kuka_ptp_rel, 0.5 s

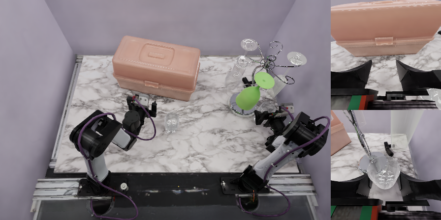R joints -45 106 19 78 -51 -6, 336 -449 71, 99 12 -10, 12 -99 -2, 68. L joints -33 103 23 78 -18 1, 378 123 107, 96 -27 -3, -27 -96 -3, 80. Camera -164 56 955, 50 -2 -87, -2 -100 2

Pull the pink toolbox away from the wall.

R: GRIP(27.9)
L: PTP_REL {A1 0.34, A2 2.60, A3 3.57, A4 -0.51, A5 -0.82, A6 -0.19}
L: GRIP(79.1)
